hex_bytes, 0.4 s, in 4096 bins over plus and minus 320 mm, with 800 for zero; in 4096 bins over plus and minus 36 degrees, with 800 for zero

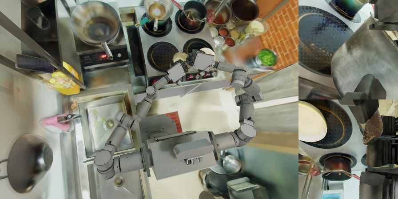R 406 833 476, 23 75 62, 79 23 -57, 0, tips -62 -83 120, -60 -94 119, -31 -91 90, -6 -90 63. L 309 939 442, 5 90 43, 47 -40 79, 0, tips -57 103 102, -55 108 108, -26 119 111, -11 105 31. Camera 1399, 10 97 21, 100 -10 0

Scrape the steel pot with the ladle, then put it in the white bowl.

7FB7EE7FF800800800FFF800800800800800800800800800800800800800800800800800800FFF800800800800800800800800800800800800
